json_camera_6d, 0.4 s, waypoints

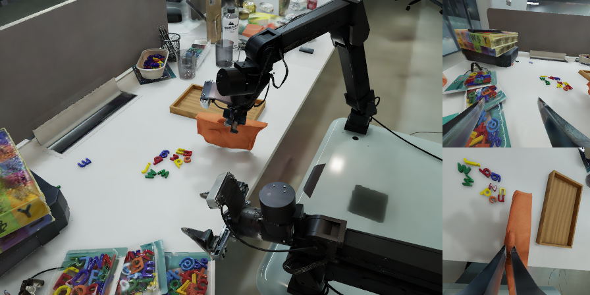R 17 -70 932, -36 47 81, 18 -82 55, 10. L -49 132 699, -91 -9 40, 36 -64 67, 88. Camera 688, 0 -76 -65
{"right": {"position": [0.017, -0.070, 0.932], "rotation": [-0.916, -0.341, -0.210, 0.177, -0.815, 0.551], "gripper": 0.010}, "left": {"position": [-0.049, 0.132, 0.699], "rotation": [-0.201, -0.759, -0.619, 0.359, -0.645, 0.675], "gripper": 0.088}}

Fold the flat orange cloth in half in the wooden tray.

{"right": {"position": [0.017, -0.075, 0.929], "rotation": [-0.913, -0.345, -0.220, 0.176, -0.816, 0.551], "gripper": 0.000}, "left": {"position": [-0.049, 0.132, 0.699], "rotation": [-0.200, -0.759, -0.619, 0.359, -0.645, 0.675], "gripper": 0.088}}
